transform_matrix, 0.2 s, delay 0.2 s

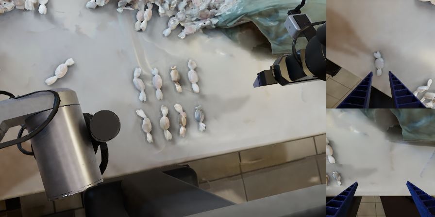R 239 -259 101, 0 0 -100, 1 -100 0, 103. L 172 195 50, 0 0 -100, 69 -73 0, 35. Camera 177 173 718, 6 -25 -97, -17 -96 24
right matrix: 1.000 0.010 0.002 0.239 0.010 -1.000 -0.002 -0.259 0.002 0.002 -1.000 0.101; gripper: 0.103
left matrix: 0.728 0.685 0.001 0.172 0.685 -0.728 0.003 0.195 0.002 -0.001 -1.000 0.050; gripper: 0.035

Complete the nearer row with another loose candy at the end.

right matrix: 1.000 0.012 0.003 0.239 0.012 -1.000 -0.003 -0.259 0.003 0.003 -1.000 0.101
left matrix: 0.703 0.711 0.000 0.170 0.711 -0.703 0.003 0.197 0.002 -0.002 -1.000 0.050; gripper: 0.036
